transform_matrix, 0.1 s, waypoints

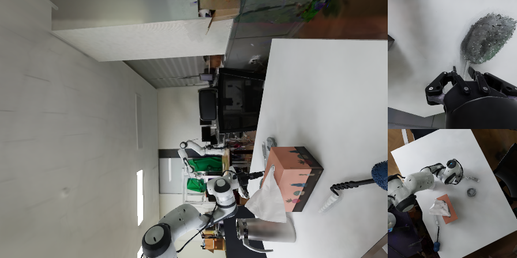R 713 135 27, 18 -17 -97, 59 81 -4, 40. Camera 97 -619 368, 82 57 7, 5 6 -100
matrix: -0.787 0.590 0.178 0.713 0.566 0.806 -0.173 0.135 -0.246 -0.035 -0.969 0.027; gripper: 0.040

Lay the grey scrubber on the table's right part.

matrix: -0.786 0.585 0.200 0.727 0.564 0.811 -0.154 0.140 -0.252 -0.009 -0.968 0.019; gripper: 0.000
